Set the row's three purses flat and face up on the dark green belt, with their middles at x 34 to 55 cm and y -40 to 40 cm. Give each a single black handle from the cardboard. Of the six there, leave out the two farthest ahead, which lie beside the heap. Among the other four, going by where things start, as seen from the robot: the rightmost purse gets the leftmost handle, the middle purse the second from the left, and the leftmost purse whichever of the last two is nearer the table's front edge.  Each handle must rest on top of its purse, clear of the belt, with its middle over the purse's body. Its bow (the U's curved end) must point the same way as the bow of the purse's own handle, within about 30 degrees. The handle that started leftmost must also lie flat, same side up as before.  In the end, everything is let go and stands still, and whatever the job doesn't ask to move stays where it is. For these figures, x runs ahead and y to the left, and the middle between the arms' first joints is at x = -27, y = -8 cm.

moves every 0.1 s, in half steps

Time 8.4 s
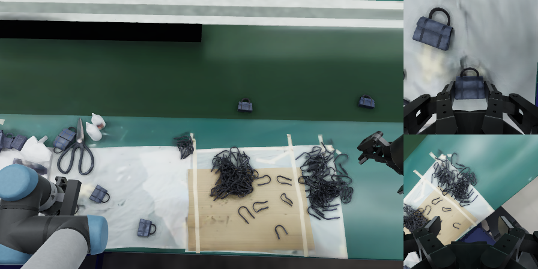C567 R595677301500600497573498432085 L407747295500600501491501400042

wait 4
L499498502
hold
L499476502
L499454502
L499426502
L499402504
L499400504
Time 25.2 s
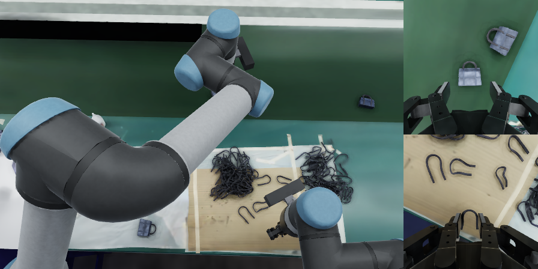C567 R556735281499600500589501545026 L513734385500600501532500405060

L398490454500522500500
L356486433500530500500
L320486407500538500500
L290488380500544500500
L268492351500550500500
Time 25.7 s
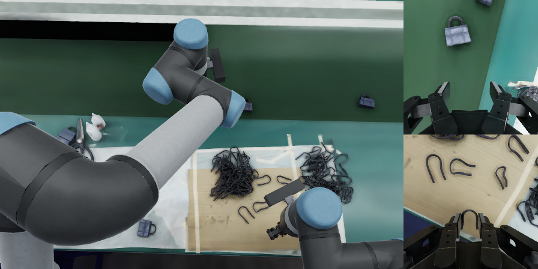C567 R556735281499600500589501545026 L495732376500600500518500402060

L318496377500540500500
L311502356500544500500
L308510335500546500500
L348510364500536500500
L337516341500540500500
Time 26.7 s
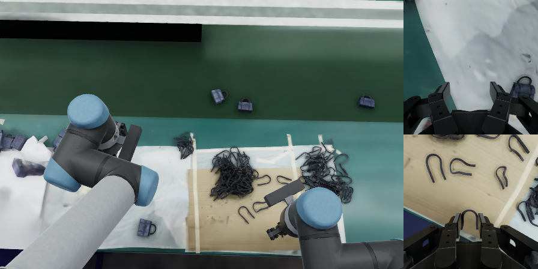C567 R556735281499600500589501545026 L441736327501600500472501404060

L394540337500534500500
L409538352500530500500
L431530384500524500500
L457522422500516500500
L475514454500508500500
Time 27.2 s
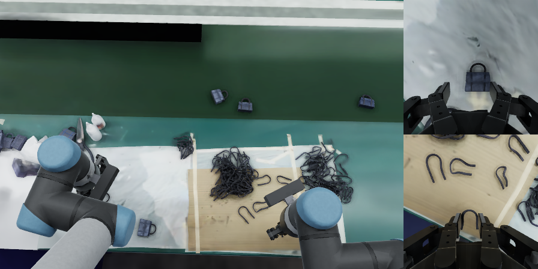C567 R556735281499600500589501545026 L429740307501600501459501409060

L486508476
L493504488
L495504495
L497502497
hold
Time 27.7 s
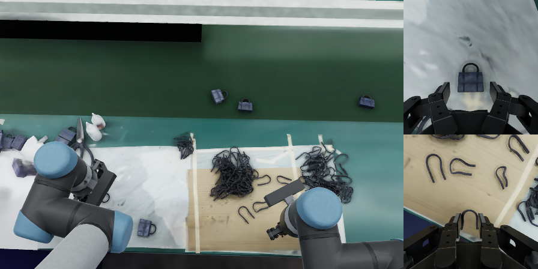C567 R556735281499600500589501545026 L428741305501600501458501409060

hold
R499500502500502500490
R499494512500506500490
R495488528500514500490
R491478549500522500490
R485470571500530500490
R480464592500538500490
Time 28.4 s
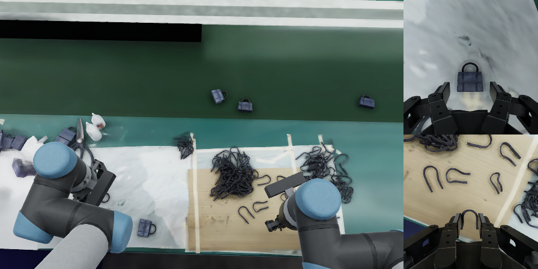C567 R555733286499600500593501537026 L427741305501600501458501409060

R475460611500546500490
R469456631500554500490
R463456647500562500490
R457458660500568500490
R450462673500574500490
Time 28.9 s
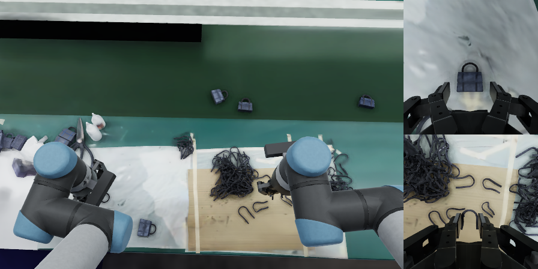C567 R551727306499600500600501509026 L427741305501600500458501409060

R443468682498578499490
R437476688498580499490
R432484693498582499490
R428494694500584500490
R424504691501586498490
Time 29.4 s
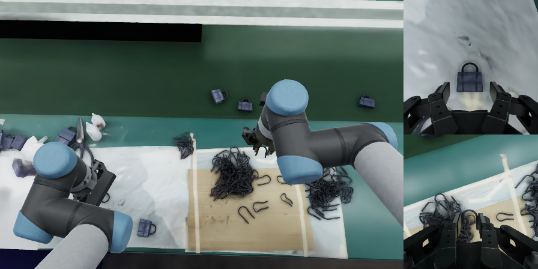C567 R543723331499600500596501472026 L427741305501600500458501409060

R419514687501586498490
R417524681500584500490
R415532672500582500490
R416540662500578500490
R417546648500576500490
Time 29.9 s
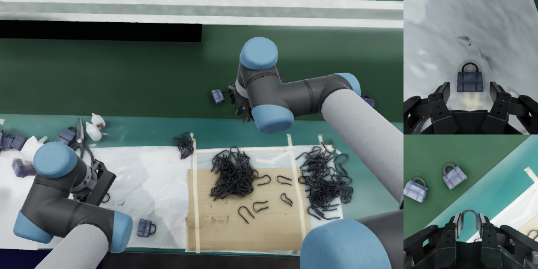C567 R530727361500600500572501430026 L427741305501600500458501409060

R421550634500570500490
R424550621500566500490
R430550606500560500490
R437546589500552500490
R446542572498544499490
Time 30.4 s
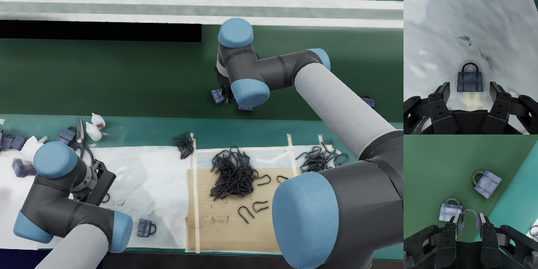C567 R519734379500600501544501410026 L427741305501600500458501409060

R456536557498534499490
R469526539498524499490
R479518525500516500490
R486510513500508500490
R492506506
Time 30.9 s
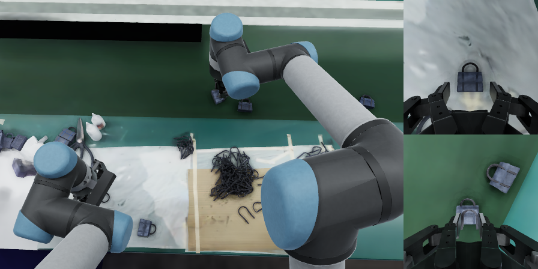C567 R515738385500600500533500406026 L427741305501600500458501409060

R493502502
R496500501
R496500501
hold
hold
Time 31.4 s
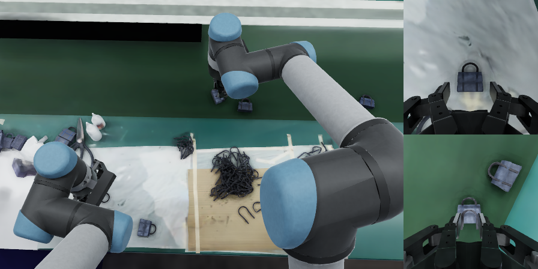C567 R515738385500600500532500405026 L427741305501600500458501409060

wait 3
R496506499 L500510500
R492514498 L500520500
R494518498 L500528500
R494520500 L499532498
R496520501 L499530496
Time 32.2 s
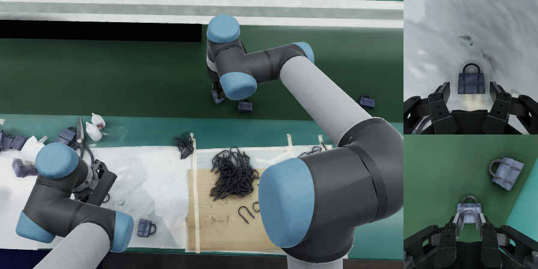C567 R514740385500600500533500405026 L428743305501600501458501409060

R498518499 L499528496
R500516500 L499522496
R501512498 L499516496
R501508498500500500514 L499512496499500502460
R501506498500500500506 L499508496499500502460
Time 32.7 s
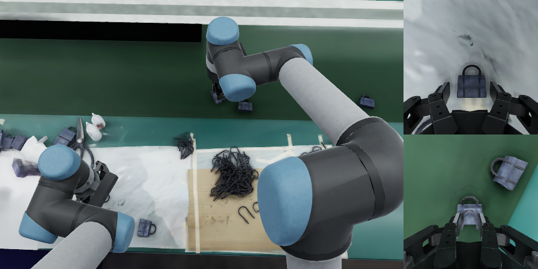C567 R513741385500600500533500405026 L428746305501600501458501409060

R501504498500500500506 L497506495499500502460
R501504498500500500506 L497504495
L499502496498500499460
L499502498498500499460
L499502498498500499460
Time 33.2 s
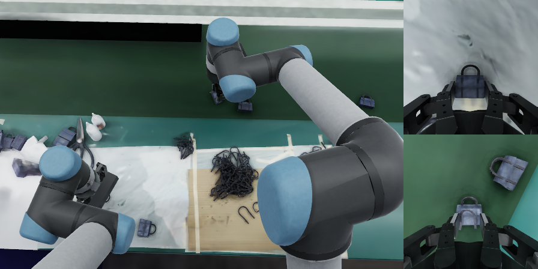C567 R513742385500600500533500405031 L428746305500600501458501409042

L499502498498500499460
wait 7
L499500498
R499498502
R499484502 L499486498
R499472502 L499474498
R500456500 L499456498
R500440500 L500442500
R499436502500500500511 L501438502
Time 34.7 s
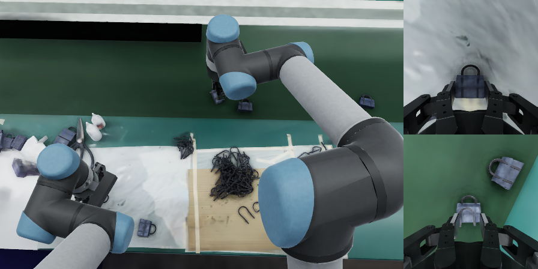C567 R514739385500600500533500405031 L427743304500600500458500409042

R499438502502500501511 L501440504
R499448502502500501511 L501450504
R499458502502500501511 L501460504
R499470502 L501470504
R499478502 L501480504
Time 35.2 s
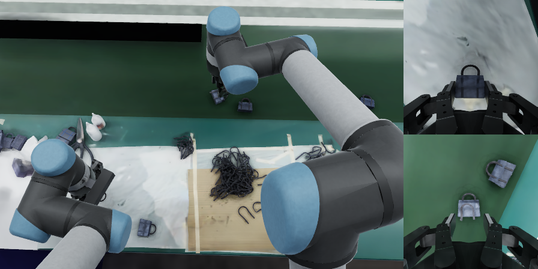C567 R514733385500600500533500405042 L427737304500600499458499409042

R499484502 L500486506
R499486502 L502488507
R499490502 L502490507
R499492502 L500492506
L501494504
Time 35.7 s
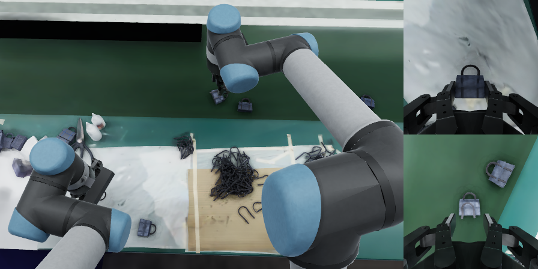C567 R513731385500600500533500405042 L427736305500600500458500409042

L499496502
hold
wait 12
R503502495
R513496483
R525490461
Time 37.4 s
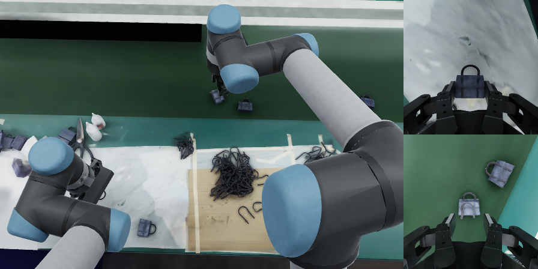C567 R514731384500600500533500406042 L427735305500600500458500409042

R542482435
R558474406500498500500
R575472375500496500500
R586472347
R595476321500494500500
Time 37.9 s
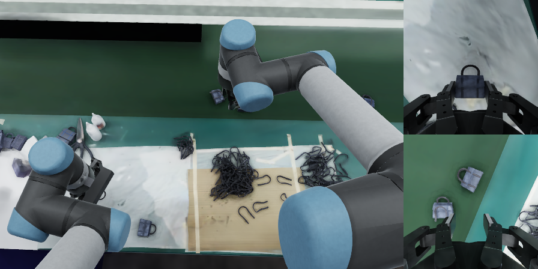C567 R521729372500600500534500406042 L427735305500600500458500409042

R602484297502494501500
R602492279502494501500
R602504266502494501500
R597514261500494500500
R590524263500494500500
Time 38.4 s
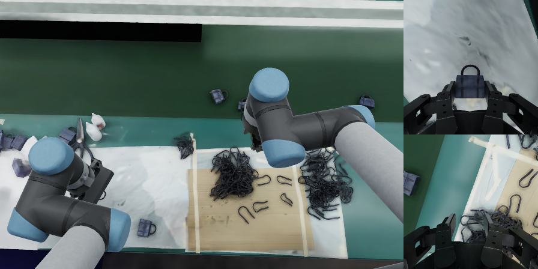C567 R536727341500600500537500407042 L427735305500600500458500409042

R582532271500494500500
R571538289
R558538313
R545536346502496501500
R532528386
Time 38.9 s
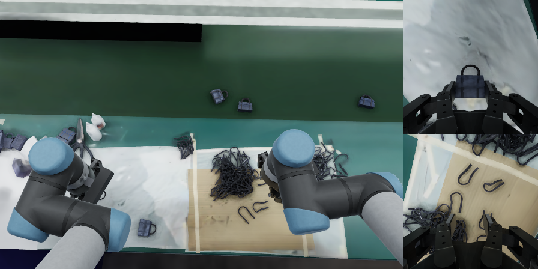C567 R547733307500600500539500408042 L427735305500600500458500409042

R521518427
R513510458
R508504479
R505500491
R503500497
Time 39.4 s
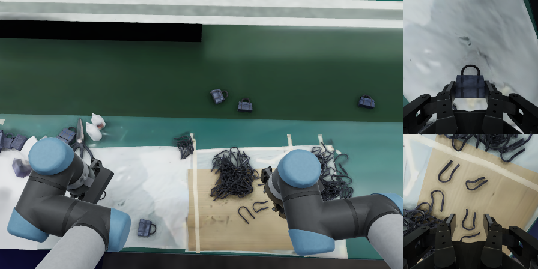C567 R549735300500600500540500408042 L427735305500600500458500409042

hold
hold
L506498510
L519492538500506500490
L539482581500512500490
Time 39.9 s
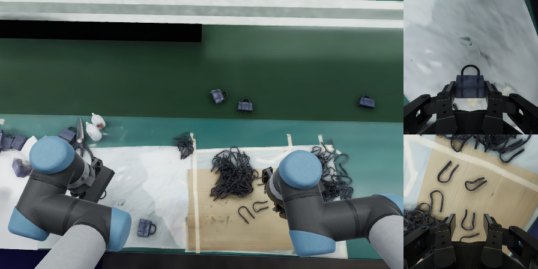C567 R549735300500600501540501408042 L428735306500600500457500410042

L566474632500518500490
L595468680500524500490
L625470722500530500490
L607478682500526500490
L629488700500528500490
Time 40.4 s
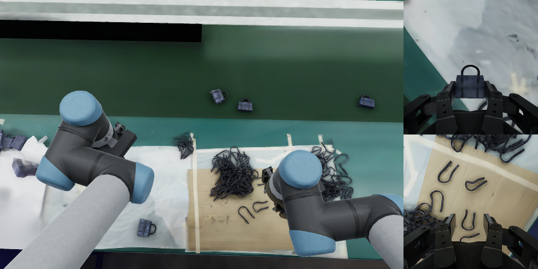C567 R549735300500600501540501408042 L440731328500600500448500415042

L650500714502532501490
L622504671502526501490
L647514686500528500490
L663528690500530500490
L634526651500524500490
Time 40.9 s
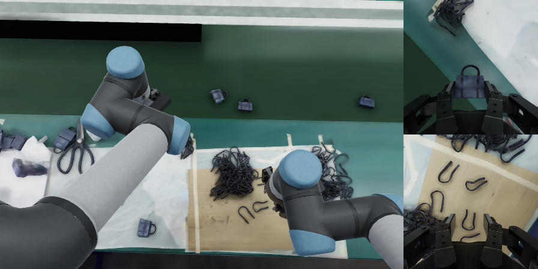C567 R549735300500600501540501408042 L462732359500600500435500424042

L647538655500528500490
L652546646500528500490
L653554640500528500490
L643554623500524500490
L614546592500520500490
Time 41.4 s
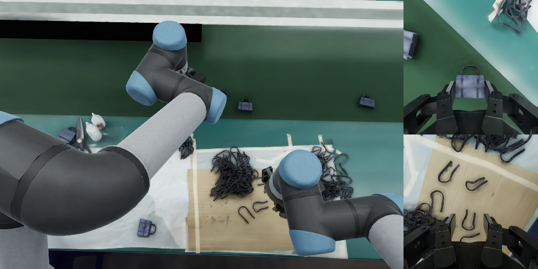C567 R549735300500600501540501408042 L482738379500600500426500433042

L577532560500512500490
L545520535500508500490
L524510519
L512506509
L505502505
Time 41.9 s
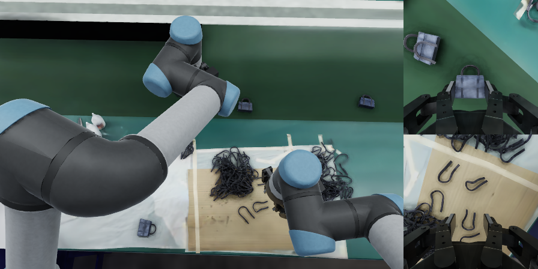C567 R549735300500600501540501408042 L491742386500600500423500437042

L503502503
hold
hold
hold
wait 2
R501506498500500500482
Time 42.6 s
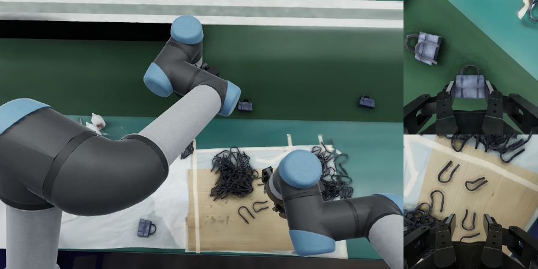C567 R549735300500600501540501408042 L492742387500600500422500437042

R501514498500500500482 L498502499
R501520498500500500482 L498504499
R501526498 L498504499
R501528498500500500494 L498506499
R500530500 L498506499
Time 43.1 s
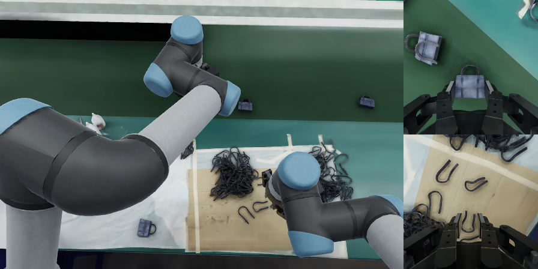C567 R549737300500600501540501408024 L492742387500600500422500437042

R500524500 L498506499
R500524500 L498506499
R500522500 L499506498
R501520498 L499506498
R501516498 L499506498
